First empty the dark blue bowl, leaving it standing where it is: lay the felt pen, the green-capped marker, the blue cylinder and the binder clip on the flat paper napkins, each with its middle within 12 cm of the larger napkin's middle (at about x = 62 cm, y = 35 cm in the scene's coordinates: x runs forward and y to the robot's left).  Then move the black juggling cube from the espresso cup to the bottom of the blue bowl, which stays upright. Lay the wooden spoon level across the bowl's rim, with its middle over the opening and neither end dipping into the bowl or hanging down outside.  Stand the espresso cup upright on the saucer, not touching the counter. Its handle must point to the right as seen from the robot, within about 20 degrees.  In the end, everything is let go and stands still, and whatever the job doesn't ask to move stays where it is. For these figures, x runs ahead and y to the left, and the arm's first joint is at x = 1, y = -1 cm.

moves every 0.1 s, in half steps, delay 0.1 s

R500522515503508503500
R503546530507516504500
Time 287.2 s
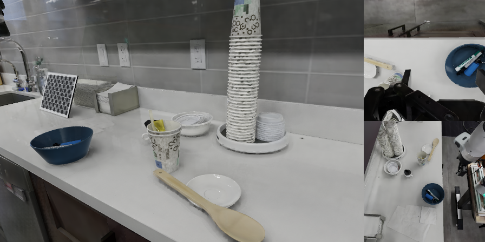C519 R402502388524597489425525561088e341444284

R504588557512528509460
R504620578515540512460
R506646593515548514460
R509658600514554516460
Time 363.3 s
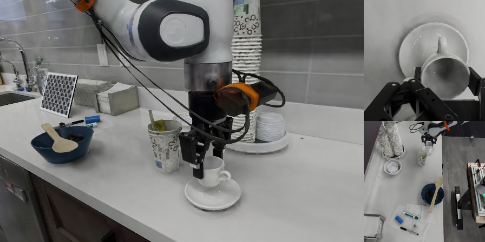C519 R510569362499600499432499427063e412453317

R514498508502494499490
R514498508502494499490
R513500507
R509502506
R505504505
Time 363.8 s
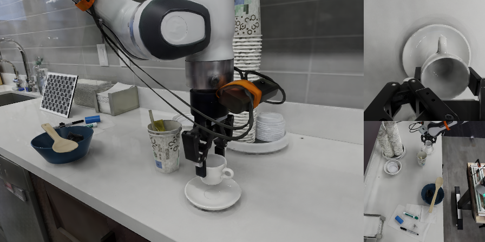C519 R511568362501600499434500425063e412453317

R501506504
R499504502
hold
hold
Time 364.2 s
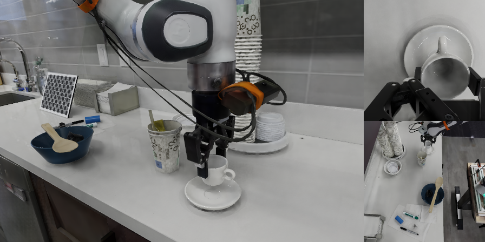C519 R512569363500600499434500425063e413454317

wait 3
R503514497
R505530497
R505536497
R505538497
R503534497
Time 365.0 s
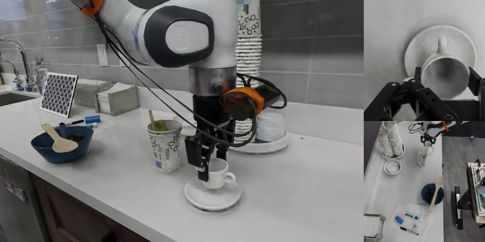C519 R512572363500600500434500425063e414455317

R503530497
R503520497
R501512496
R502506494
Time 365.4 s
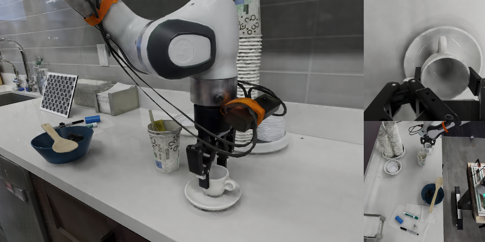C519 R513576363500600501435500424063e416456317

R502502494
R500502494498502499523
R496500493498502499523
R496500493498502499523
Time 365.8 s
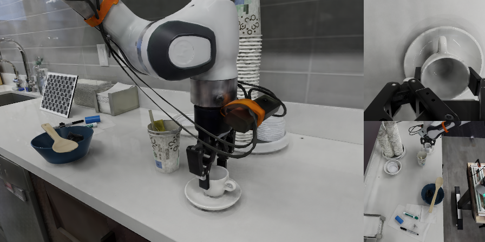C519 R513576363500600501435500424066e417456317

R496500493498502499515
R496500493498502499506
R496500493
R495500495
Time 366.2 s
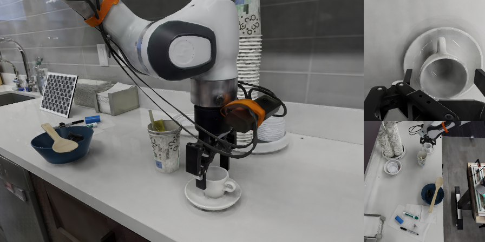C519 R513576363500600500435500424085e417456317

R495500495
R495500497
R494500498
R494498498
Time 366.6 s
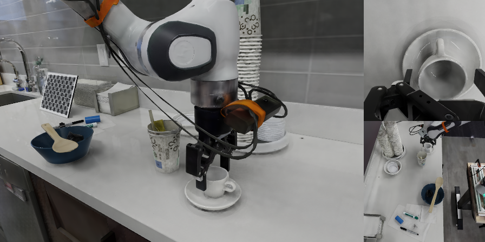C519 R513577362500600500434500425085e416456317

R496498499
R498496499
hold
hold
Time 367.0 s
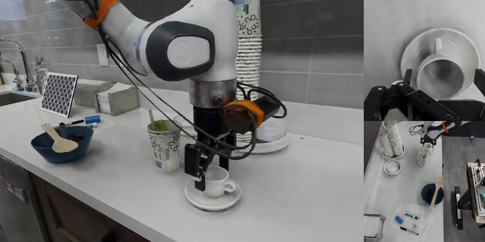C519 R512576362500600500434500425085e416456317

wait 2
R499480502
R499456502
R499416502
R496382501
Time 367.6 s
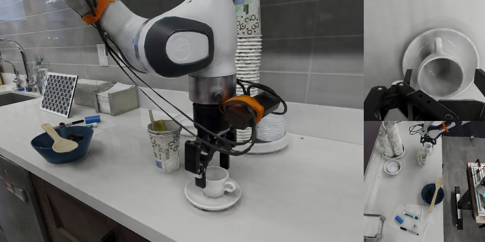C519 R513574362501600500434500425085e414455317

R493358502
R492348508503500505500
R491368512505498505500
R492394514506496508500
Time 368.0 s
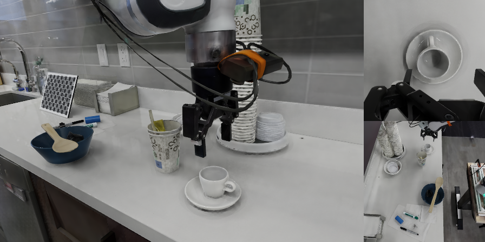C519 R513554360503600497433500426085e407450317

R493438513506496508500
R494472513506494508500
R496494514506494508500
R496502514506494510500
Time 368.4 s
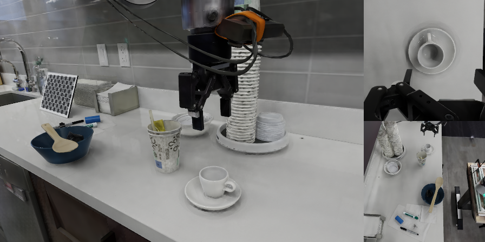C519 R513543360504600497432501427085e403447317

R496502514506494510500
R496502514506494508500
R500502515507496506500
R506502510505496505500
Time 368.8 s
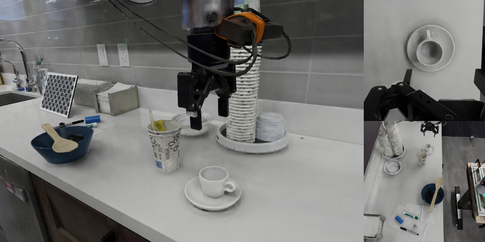C519 R511543362501600499433500425085e404447317

R505502505
R506502500
R504502499
hold
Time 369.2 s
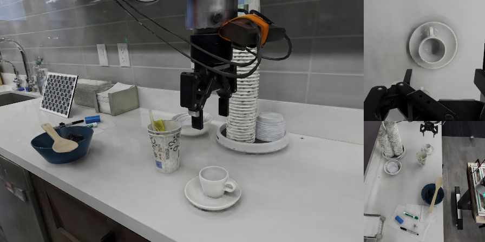C519 R512544362500600500434500425085e405448317

hold
hold
R496498499
R497498497
R497498497
R497498497
R497498497
R497498497
R497498497
R497498497
R497498497
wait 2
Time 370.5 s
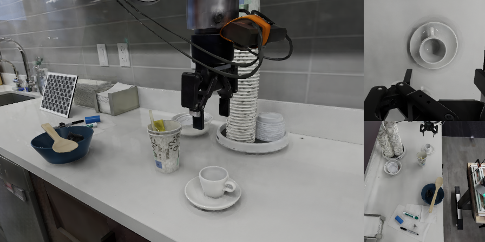C519 R512544362499600500434500424085e406448316

hold
hold
hold
hold
hold
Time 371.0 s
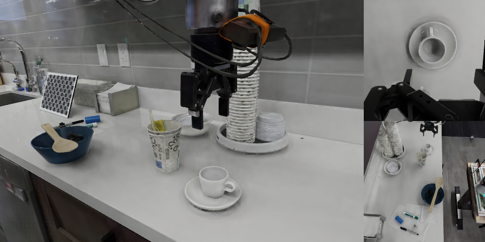C519 R512544362499600500434500424085e405448316

hold
hold
hold
hold
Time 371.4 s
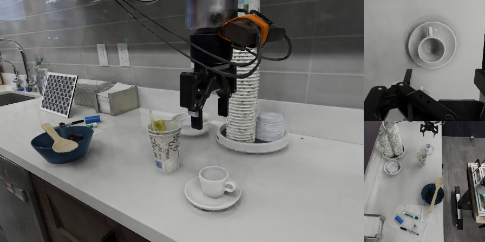C519 R512544362499600500434500424085e405448316

hold
hold
hold
hold
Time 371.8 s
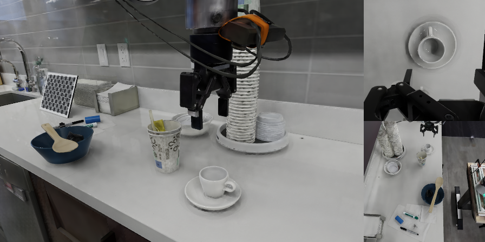C519 R512544362499600500434500424085e405448316

hold
hold
hold
hold
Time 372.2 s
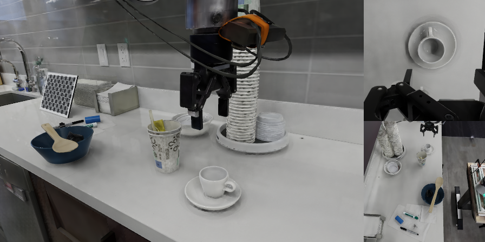C519 R512544362499600500434500425085e405448316

done
